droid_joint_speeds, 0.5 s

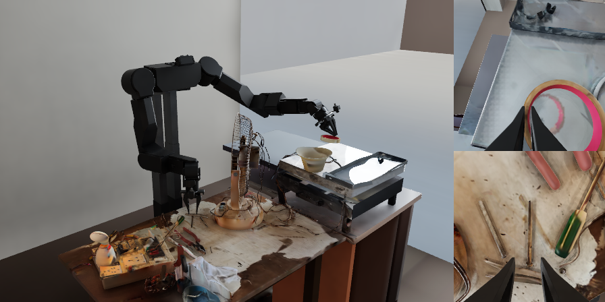R joints -11 -2 9 -82 3 -49 77, 409 -208 37, 23 -17 -96, -63 -78 -1, 30. L joints 41 -45 -17 62 45 -1 -54, 596 522 280, 71 11 -70, 14 -99 -1, 7. Camera 1717 -1164 904, -70 62 -34, 66 75 0

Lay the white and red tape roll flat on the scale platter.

[0.00, 0.03, 0.04, 0.00, -0.04, -0.04, 0.00, 0.70, 0.09, 0.10, -0.07, -0.35, -0.06, -0.10, 0.20, 1.00]
